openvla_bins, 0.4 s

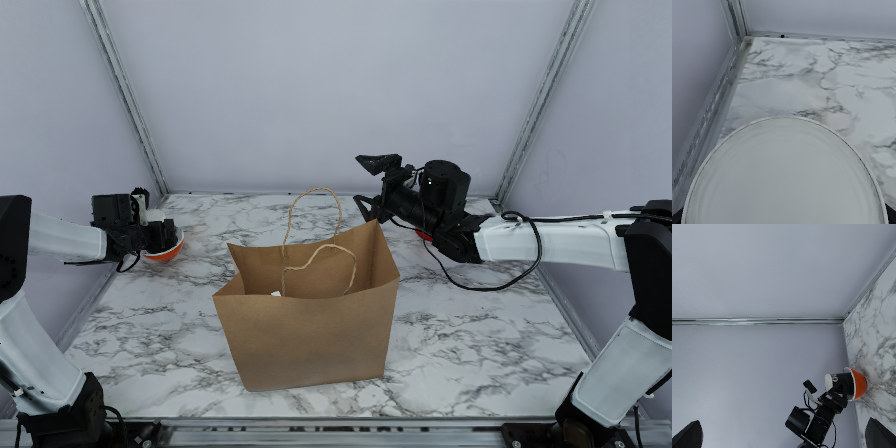R 51 -92 665, -70 -47 55, -2 77 63, 93. L -467 19 828, -13 -11 99, 99 -7 12, 93. Camera 647, 2 -77 -64

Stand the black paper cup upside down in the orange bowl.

128 128 128 128 128 128 254 132 138 99 128 128 126 255
